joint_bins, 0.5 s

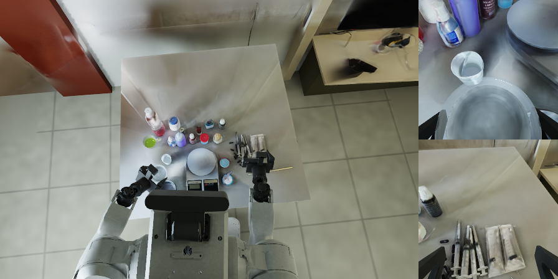R joints 32 -4 -4 125 -4 -27 1, 435 -260 149, 92 -1 -40, -1 -100 1, 89. L joints -38 30 -2 -125 5 30 24, 343 187 81, 59 -49 -64, -64 -77 -1, 82. Camera 80 -46 1426, 31 0 -95, 2 -100 0

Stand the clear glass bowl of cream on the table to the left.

128 128 128 128 128 128 128 252 122 139 155 144 143 109 146 116
